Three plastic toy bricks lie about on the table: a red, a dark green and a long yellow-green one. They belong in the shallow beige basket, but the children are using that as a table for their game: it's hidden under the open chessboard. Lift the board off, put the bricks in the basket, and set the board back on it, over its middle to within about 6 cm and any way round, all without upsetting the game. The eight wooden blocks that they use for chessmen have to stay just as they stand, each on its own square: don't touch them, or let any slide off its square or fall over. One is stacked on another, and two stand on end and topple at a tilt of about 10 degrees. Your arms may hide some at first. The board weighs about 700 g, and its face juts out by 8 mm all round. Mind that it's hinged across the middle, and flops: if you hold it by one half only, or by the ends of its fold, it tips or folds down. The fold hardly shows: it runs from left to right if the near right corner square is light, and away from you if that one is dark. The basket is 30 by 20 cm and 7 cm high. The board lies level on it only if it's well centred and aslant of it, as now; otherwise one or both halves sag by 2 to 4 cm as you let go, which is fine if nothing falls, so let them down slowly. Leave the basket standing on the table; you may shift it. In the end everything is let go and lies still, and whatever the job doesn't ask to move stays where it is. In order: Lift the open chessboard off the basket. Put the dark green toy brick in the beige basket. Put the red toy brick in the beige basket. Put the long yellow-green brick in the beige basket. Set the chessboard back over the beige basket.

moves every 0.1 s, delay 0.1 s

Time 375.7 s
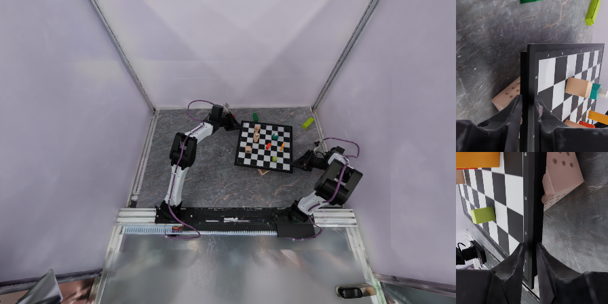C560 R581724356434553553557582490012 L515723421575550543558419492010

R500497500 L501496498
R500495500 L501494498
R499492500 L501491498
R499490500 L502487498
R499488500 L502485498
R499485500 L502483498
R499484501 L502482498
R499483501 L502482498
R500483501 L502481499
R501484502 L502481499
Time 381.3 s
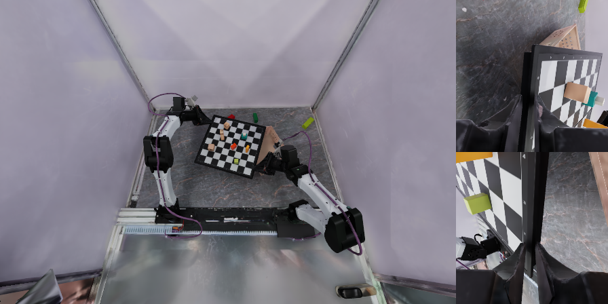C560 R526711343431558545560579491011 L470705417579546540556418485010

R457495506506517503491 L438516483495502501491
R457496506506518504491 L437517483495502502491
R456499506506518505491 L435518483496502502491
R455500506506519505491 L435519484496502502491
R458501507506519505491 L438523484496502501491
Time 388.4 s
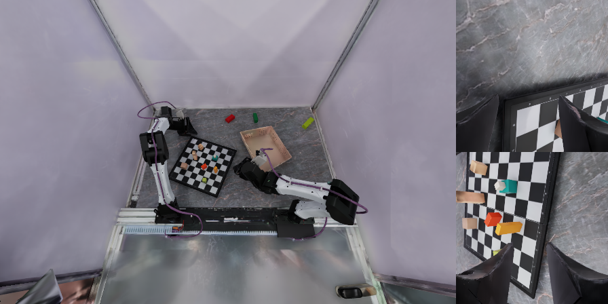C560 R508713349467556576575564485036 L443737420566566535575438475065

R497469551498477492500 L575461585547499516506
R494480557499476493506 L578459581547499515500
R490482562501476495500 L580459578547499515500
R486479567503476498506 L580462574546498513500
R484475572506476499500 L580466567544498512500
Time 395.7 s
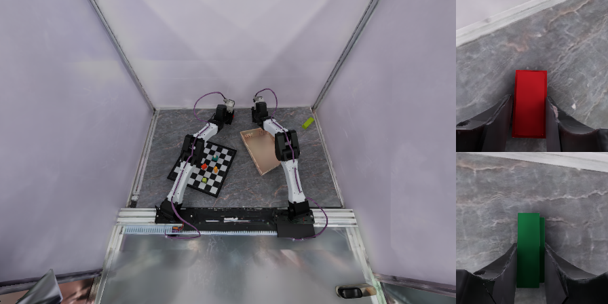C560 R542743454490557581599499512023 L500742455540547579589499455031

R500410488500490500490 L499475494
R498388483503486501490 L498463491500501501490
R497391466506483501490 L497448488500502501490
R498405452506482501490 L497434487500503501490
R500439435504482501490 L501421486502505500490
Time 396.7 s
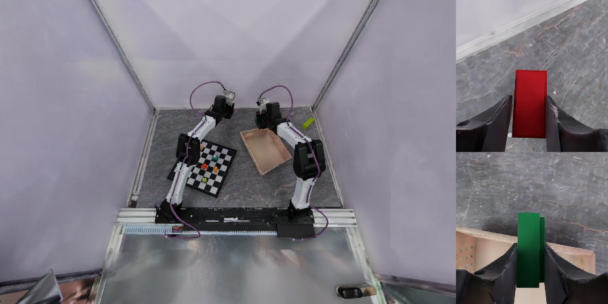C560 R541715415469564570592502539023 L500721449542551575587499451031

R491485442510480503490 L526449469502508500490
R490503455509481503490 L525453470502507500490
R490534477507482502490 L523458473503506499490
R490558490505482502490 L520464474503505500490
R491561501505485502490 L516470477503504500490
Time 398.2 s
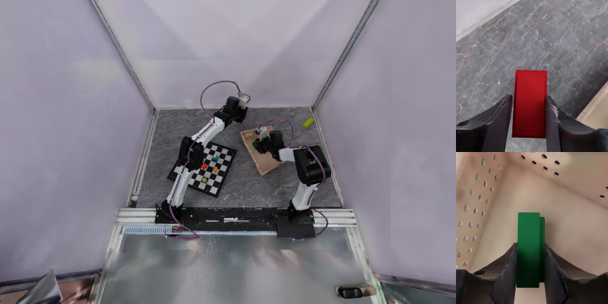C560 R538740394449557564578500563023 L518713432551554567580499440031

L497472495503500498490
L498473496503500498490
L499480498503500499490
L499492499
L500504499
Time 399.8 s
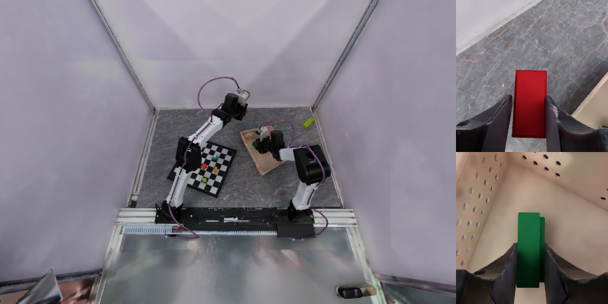C560 R538740394446556563576500565023 L518703431552550569580500440031

R501492499500501500517 L500506501
R501484499 L500503501
R502470499
R503456499500503500500 L499497501
R504431500502509500500 L499496501
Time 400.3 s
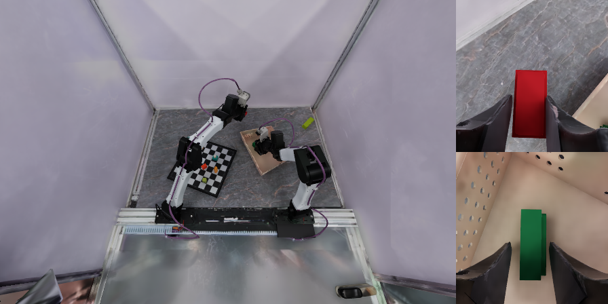C560 R539740393447558561576502565040 L518706431552551568580500439031

R505414502503516500500 L500496501
R508404500502522500506 L500496500
R510405496500526500506 L501496500
R523423502497528500507 L500496500
R538442508495528500500 L500496500
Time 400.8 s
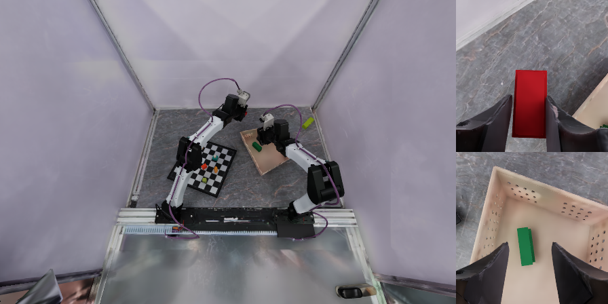C560 R540712394456554572585499553045 L518706431552551568580500439031

R557467523494530500506 L507496495
R572483535494532499500 L514496489
R580495545496534499506 L531497475500501499490
R579502549496533499500 L547497461500503499490
R577506547498532500506 L559496448499506499490
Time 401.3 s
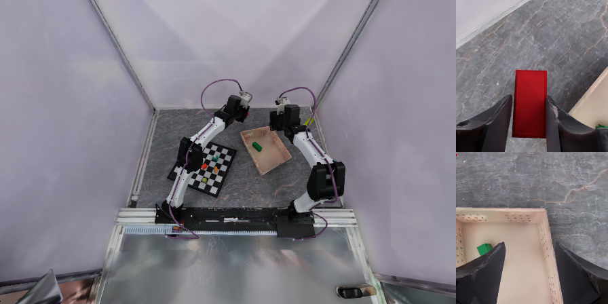C560 R562698407486556581599499517053 L522707428552552568579502439031

R577503548500532500500 L563492442499508499490
R578506546502532500500 L560487444499508498490
R579509546503533500500 L553489448498507499490
R578516542503533499500 L539502464498505498490
R578519541504533499500 L529518479498504498490
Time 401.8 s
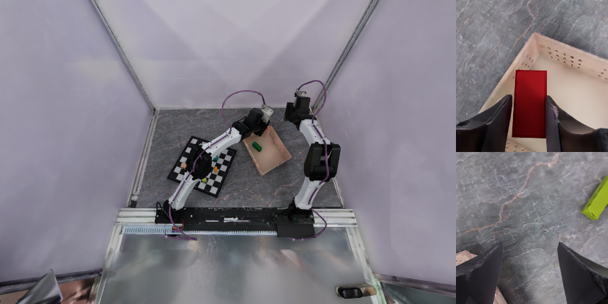C560 R588706423514560579599499483058 L546709406560555559569502428031

R577523537505533498500 L514552496497503500490
R577525535506533498500 L508577506496504501490
R570524530506531498500 L506586507496504501490
R563521526506529498500 L506579509498503499490
R548510519506524497500 L504552510501501497490
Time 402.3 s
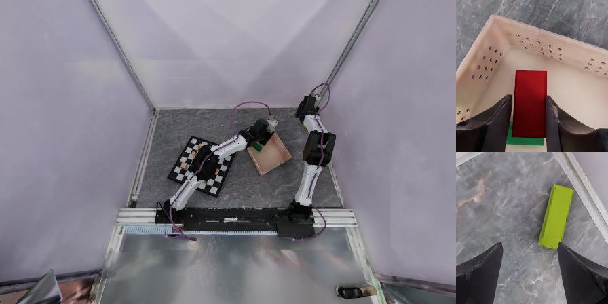C560 R619725437544561566585497447058 L553728399562559552564501423031

R535501513505519497500 L505526512503500494490
R521492506504513498500 L505505512504500494490
R512486503503509498500 L503497511503500494490
R508486500502506498500 L501498509502500496490
R507487499502505498500 L499501507
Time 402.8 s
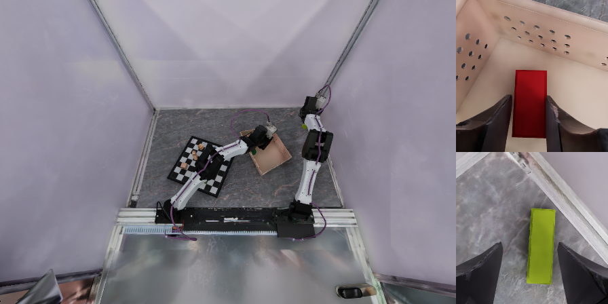C560 R628730441554559560575498434058 L555738400563557552563501423032

R507489499501504498500 L498503507
R506489499501504498500 L498503506
R506489499501504499500 L497504506
R504491500501503499500 L497505503
R503496499 L498505500
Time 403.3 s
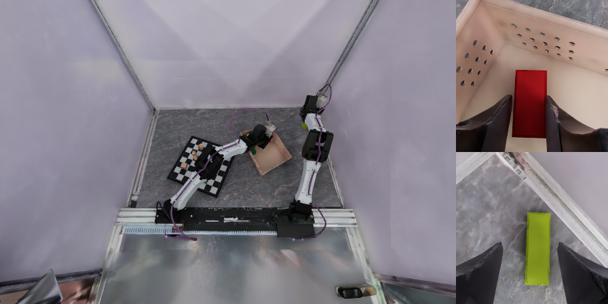C560 R629728441557557559573498432058 L555738402564555553564500423032

L500504498
L501502497
L501500498
L501499498
L501499498
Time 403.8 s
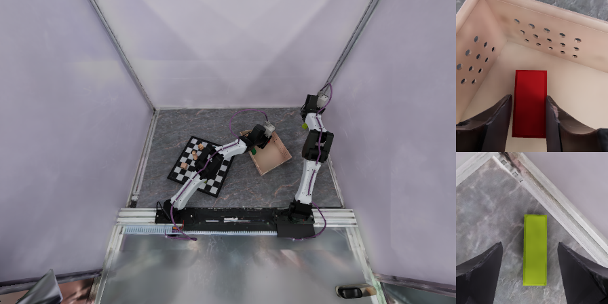C560 R630727441558557558572498431058 L554739402564556553564500423032

L501499498
L501499499
L501499499
L501498499
L502498499
L501498499
L501498499
R500508499 L501498500500500500519
R501516497 L501497500500500500519
R503532495 L500489500500500500518
R504546493 L499482500
R503542496 L498468499
R502535501 L498453498
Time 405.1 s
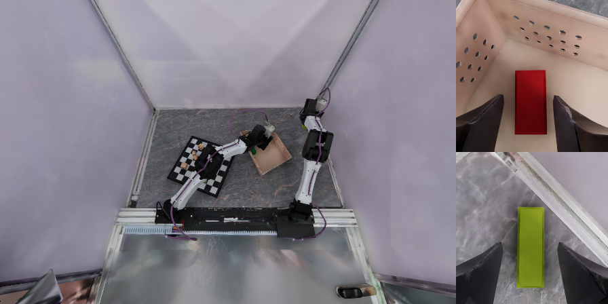C560 R631735439558558557571497430058 L554740402563557552564500423049

R499521503 L496426498497498495500
R498511504 L493402497494497491500
R498506502 L487386495491495488500
R497506502 L480383494489494486500
R497507500 L474406495489493488500
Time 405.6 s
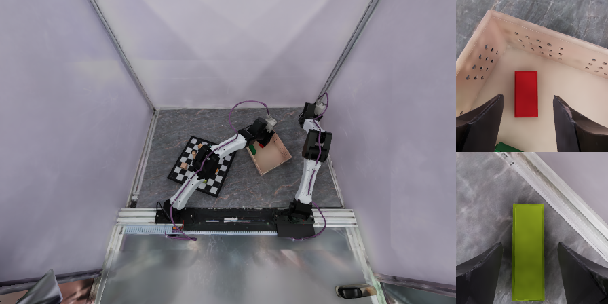C560 R632741439559557558571498430058 L554722400565558549564493423049

R497508499 L473435495489494492500
R497508499 L479466494491495496500
R497506500 L487483493493497498500
R498503501 L492486494495498498500
R499502500 L493483496497499498500
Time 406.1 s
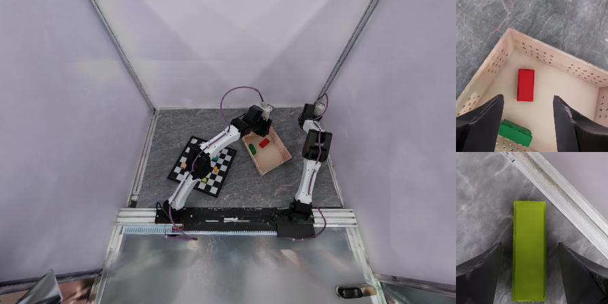C560 R631742439558557559572499430058 L548705400566557548567483428049

R499502500 L494482497498499498500
L494481498499498497500
L495479500500498497500
L496478502501498496500
L497483502501499497500
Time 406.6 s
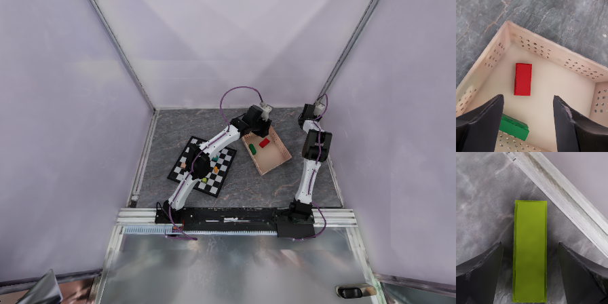C560 R631742439558557559572498431058 L547704398566559546567481429049

L499490503
L500499502
L501504500
L501507499
L501507499
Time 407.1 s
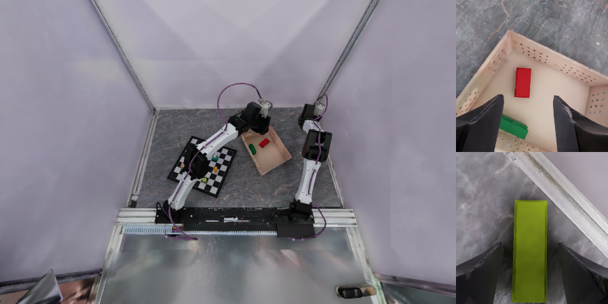C560 R631743439558557559572498431058 L546699399567556548567479429049

L501507499
L501507499
L501507499
L501507499
L501507500
L501506500
R500499500500501500460 L494506500
R500499500500501500460 L488506501498500500500
R500499500500501500460 L471506503495499498500
R501500500501501500470 L457494507495497495500
R501499500501501500470 L439478512495495490492
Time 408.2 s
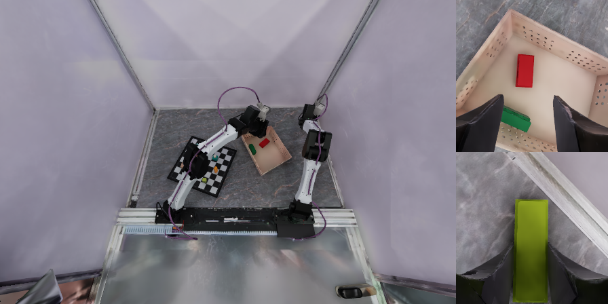C560 R631743439558557558572498431032 L542708397565563543568477430049

R501499500501501500470 L431465516496494486492
R501490500 L428464515496495484490
R501481500 L428471513494496484495
R494461495500500500490 L429481508492497485492
R487442489499499501490 L429488504490498486495
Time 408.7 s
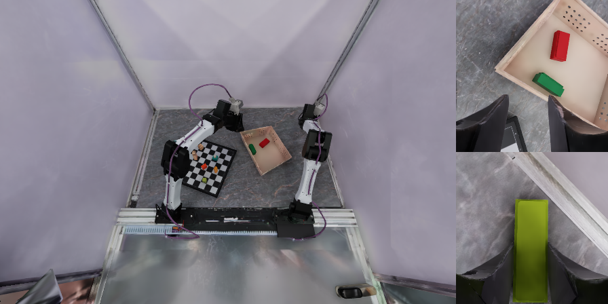C560 R631743439557558558572498431032 L511703404567561543572463442038

R471429476499498502490 L429491501489499487492
R456416467501497502490 L429489499490499487495
R443414459502496502490 L428490496489500487492
R438423454501495502490 L427493491488501488495
R439440450498496503490 L427495489488501489500
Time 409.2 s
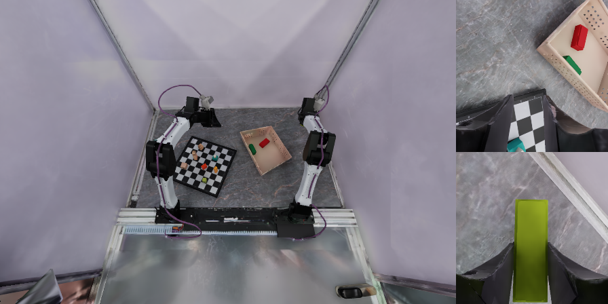C560 R618722430553561558576497434032 L480702409571557542571445456027

R442455445496497504490 L427496487487502489500
R442469440494498504490 L429496487487502489500
R440477437494498504490 L429498490487503488500
R438485435495498503490 L431514488485502488500
R437490435495498503490 L432527484483502487500
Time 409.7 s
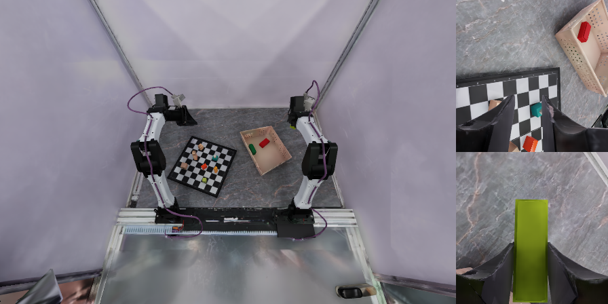C560 R595708414546566560580498441032 L450699410573554541567434466026

R439494435496499503490 L445542481482502487500
R441495437496500503490 L456548481484503486500
R444497437496500503490 L477558481488503488500
R447498438496501502490 L491564483492503490500
R462511448496502502490 L501559486496503492500
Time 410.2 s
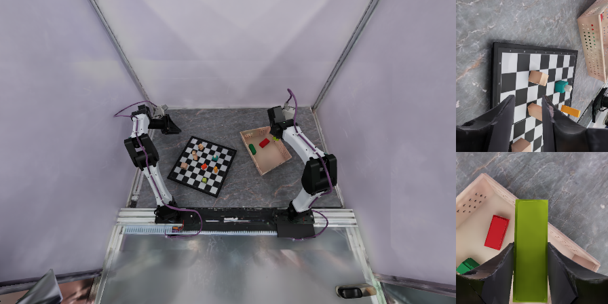C560 R564706391536572559586498449032 L424717408578554533561422484026

R476525458497503501490 L504554493499503494500
R495550473497503501490 L502544498502502495500
R505566485498502501490 L501537499502502496500
R505565496 L501529499502501496500
R501560505504501503490 L501525499502501496500
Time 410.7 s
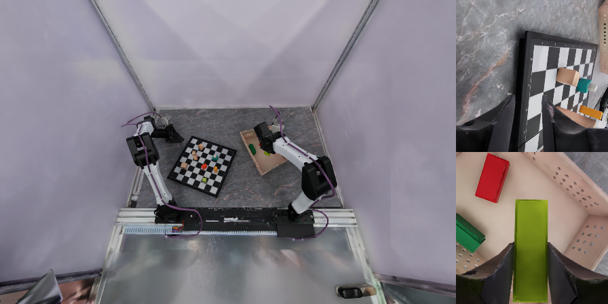C560 R555722377535577554587494452032 L424735405579553530559420485026

R498545510505501503490 L502519497500501495500
R498533510505501503490 L502514496500501495500
R499516508505501503490 L503510495499501495500
R501506506504501503490 L503507495499501495500
R502502502502501502490 L503506494499501495500
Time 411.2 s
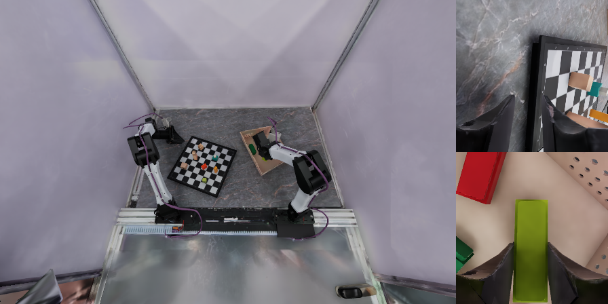C560 R554737378534576556587496451032 L424739406579553531559421483026

R504503499 L503506493498501495500
R505504497 L503506493498501495500
R505504497 L502505494498500496500
R504504496 L502502496498500497500
R502503497 L501499498
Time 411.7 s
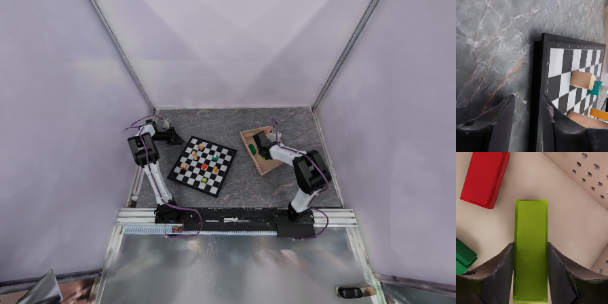C560 R555737379534575556587498450032 L424740405581550531556419483026

L501498500
L500498500
hold
hold
hold
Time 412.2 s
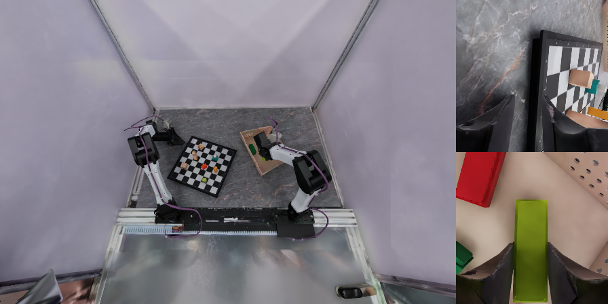C560 R555738379534576556587498451032 L425740405582549530555418484026

L499499502
L499499502
L499499502
L499499502
hold
hold
